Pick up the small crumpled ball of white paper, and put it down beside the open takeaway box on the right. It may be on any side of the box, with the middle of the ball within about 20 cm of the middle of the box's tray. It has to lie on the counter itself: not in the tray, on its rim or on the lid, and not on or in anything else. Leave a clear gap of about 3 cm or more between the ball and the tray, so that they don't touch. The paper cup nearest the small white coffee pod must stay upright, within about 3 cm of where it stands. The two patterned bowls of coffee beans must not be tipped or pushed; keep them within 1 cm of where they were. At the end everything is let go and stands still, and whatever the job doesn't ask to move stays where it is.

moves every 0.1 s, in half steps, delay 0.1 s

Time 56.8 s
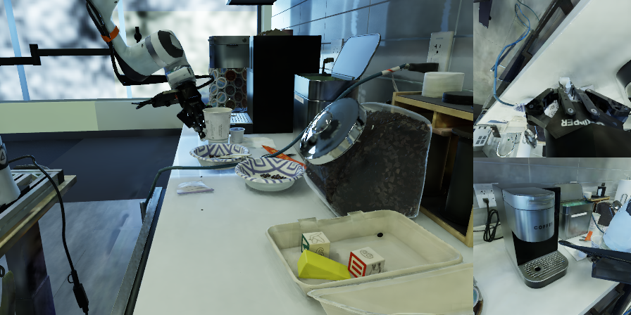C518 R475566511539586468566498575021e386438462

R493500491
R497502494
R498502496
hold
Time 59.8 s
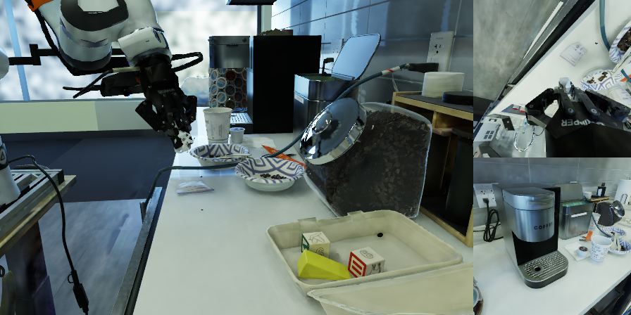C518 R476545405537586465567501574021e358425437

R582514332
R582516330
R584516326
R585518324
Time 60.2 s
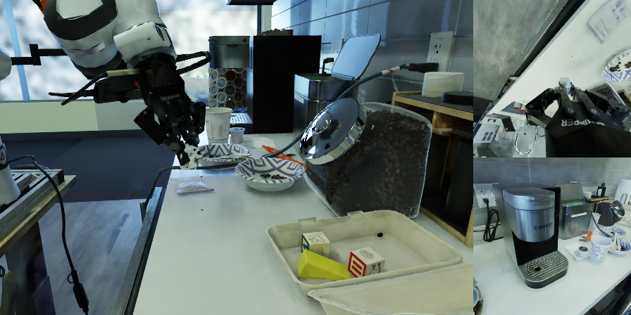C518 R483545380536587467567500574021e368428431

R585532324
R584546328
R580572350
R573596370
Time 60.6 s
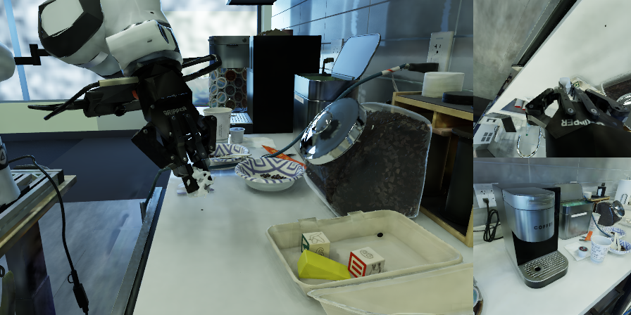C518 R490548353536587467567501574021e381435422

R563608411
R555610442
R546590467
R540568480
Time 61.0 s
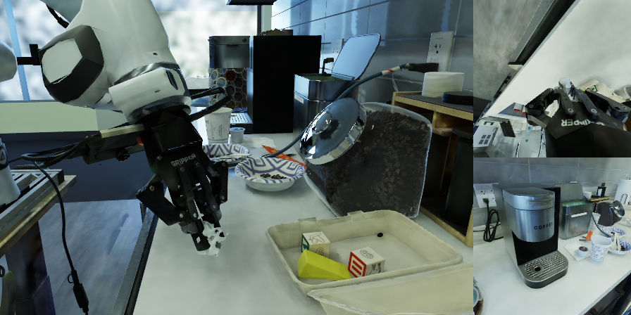C518 R494563343536587467566501575021e390444414

R534540484
R528518483
R526508483
R524504485
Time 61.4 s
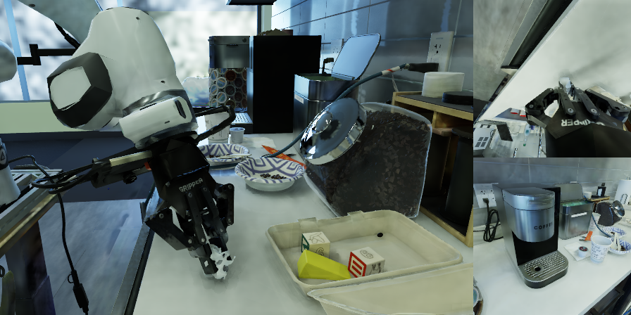C518 R495568343536587467566501575021e394447412

R522504486
R520506486
R517508488
R511508491
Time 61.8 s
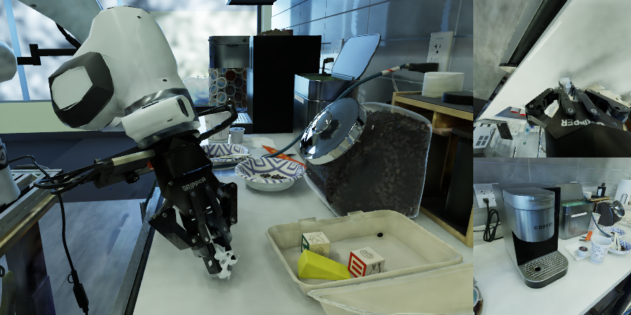C518 R497567342538587467566500575021e394448412

R507506495
R504502498
hold
R500498502
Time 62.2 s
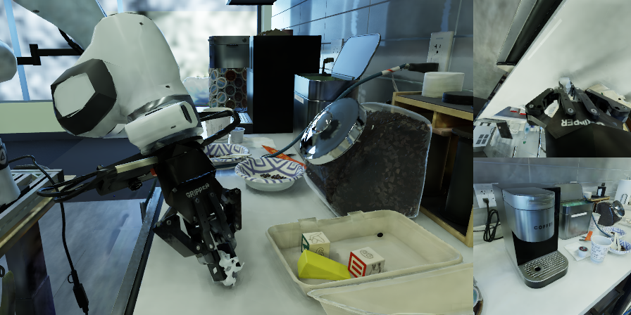C518 R498569341538586466565500576021e396450411

R498498504
R496498502
R496498502
R496498502
R496498502
R496498502
R496498502
R496498502
R496498502
R496498502
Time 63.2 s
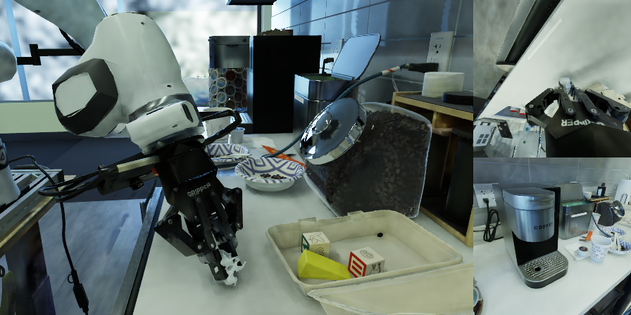C518 R498569341538586466566500575021e396450411

R496498502
R496498502
R496498502
R496498502500500500528
R496498502500500500528
R496500502502500500528
R496500502502500500519
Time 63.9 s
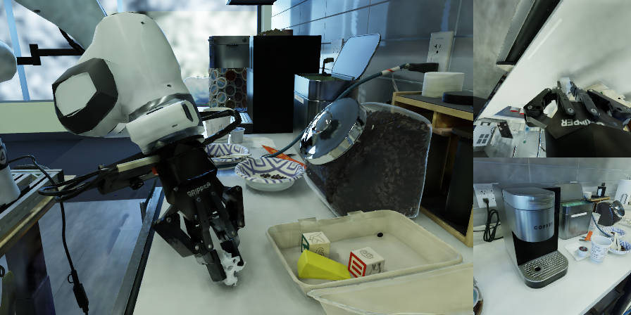C518 R498568341538586466566500575038e396450411

R496500502502500500510
R498500504
R498500504
R500502504
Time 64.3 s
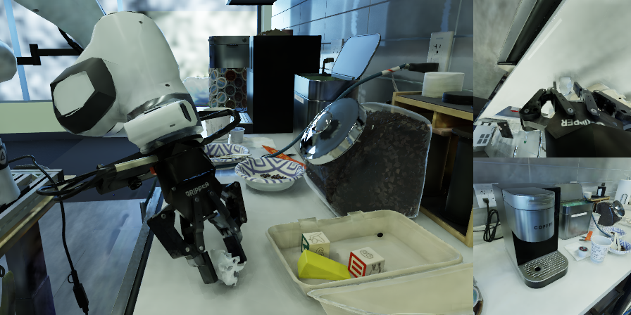C518 R498568341538586466566500575049e395449411

hold
hold
hold
hold
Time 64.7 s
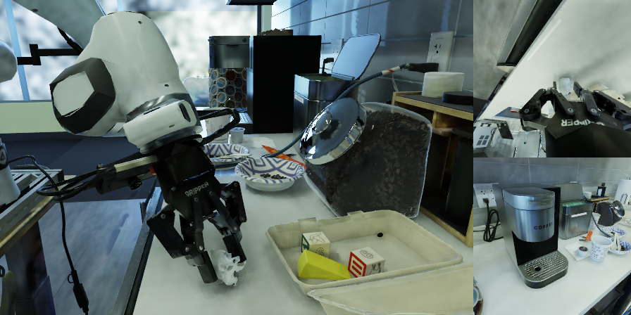C518 R498568341538586467566500575049e395449411

hold
R493482507498500502510
R484464512498500502510
R473436525498500500517
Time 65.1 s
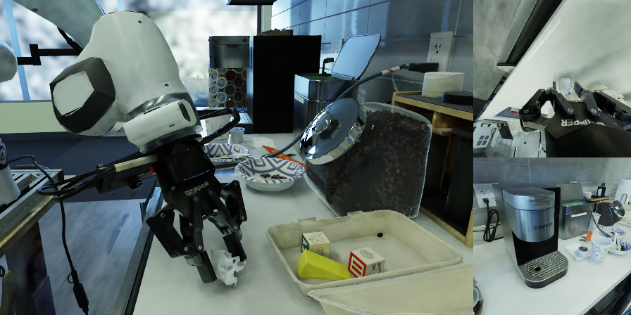C518 R497567341538586467566500575059e394448412

R462414536498500502509
R455406541500500502517
R451404545500498502509
R455420539500498502517
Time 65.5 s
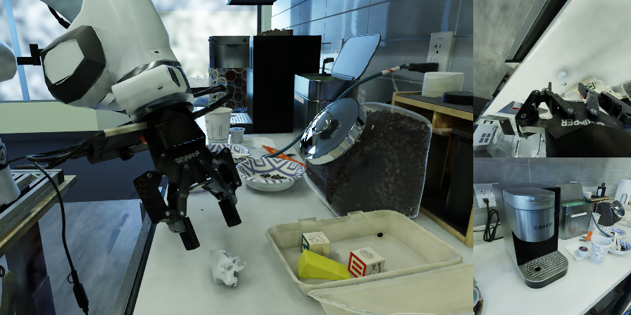C518 R494557345538586466566500575074e388442415

R460436536500498502509
R473464525500500500508
R484486516
R493500509
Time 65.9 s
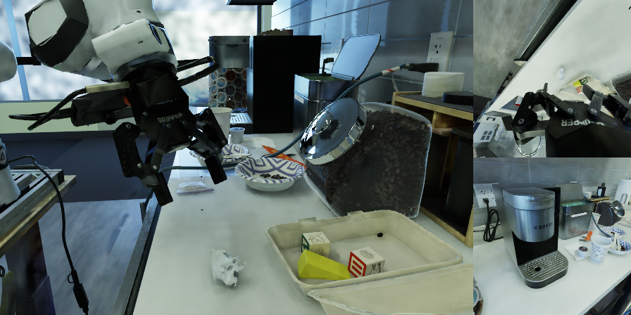C518 R488546349538586466566500575088e380435420

R500506504
R504504502
R506500501
R506500499
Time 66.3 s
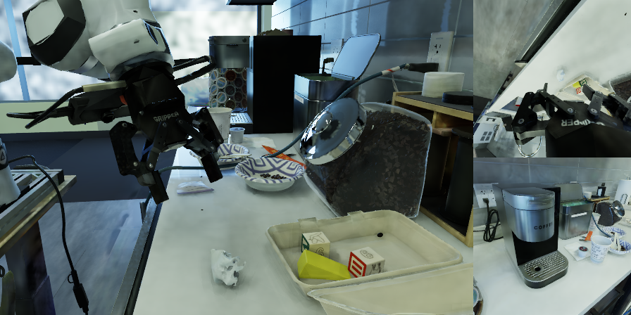C518 R488547350538586467566500575088e379434421

R504500496
R504500496
R504500496
R504500496
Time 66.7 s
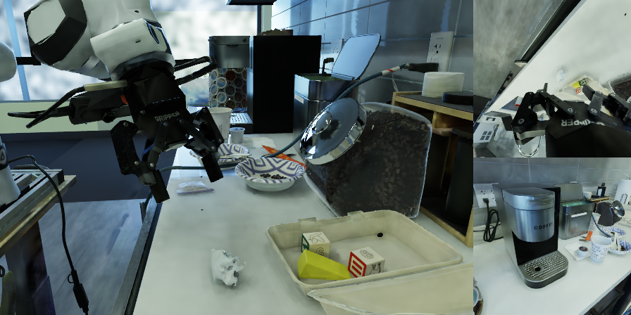C518 R488547350538586466566501575088e379434421

R504500496
R504500498
R504502498
R504502498
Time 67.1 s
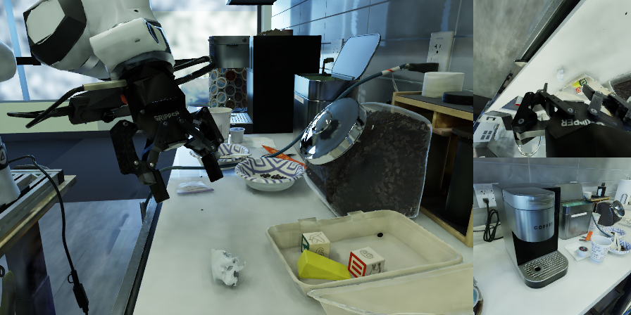C518 R488546350538586466566500575088e379434421

R504502500
R504504500
R502504500
hold
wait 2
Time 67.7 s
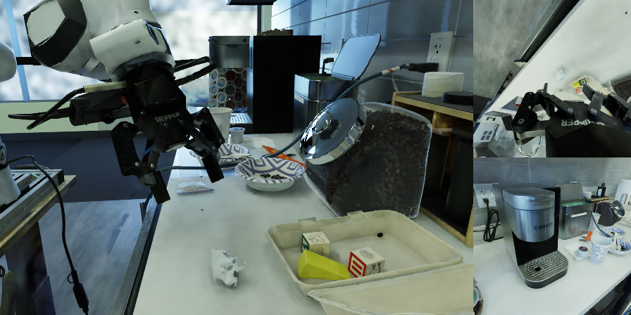C518 R488547350538586466566500575088e379435421

hold
hold
hold
hold
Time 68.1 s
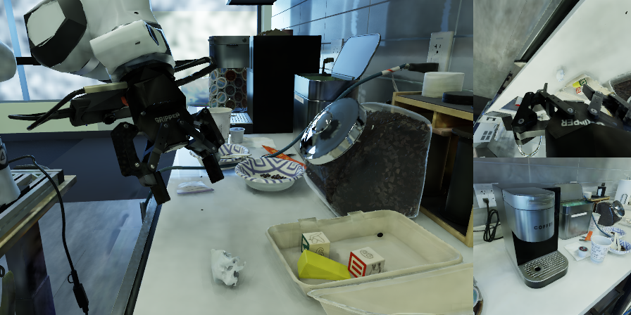C518 R488547350538586466566500575088e379435421

hold
hold
hold
hold
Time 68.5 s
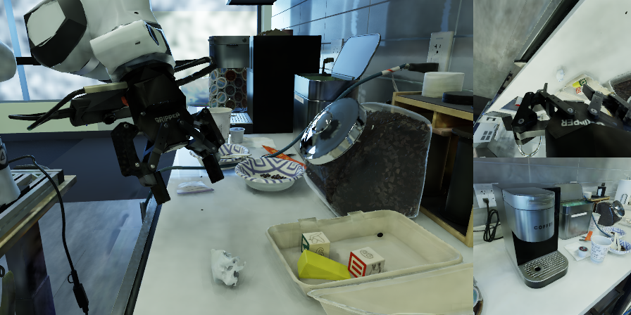C518 R488547350538586466566500575088e379435421

hold
hold
hold
hold
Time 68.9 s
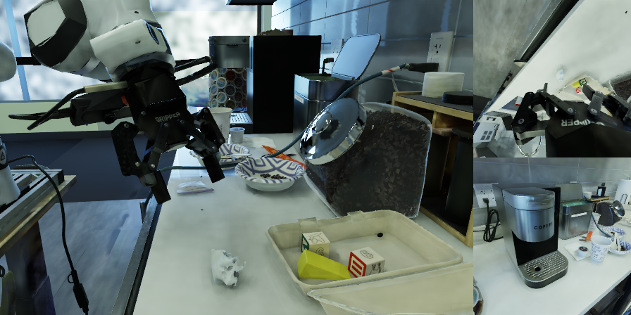C518 R488547350538586466566500575088e379435421

done
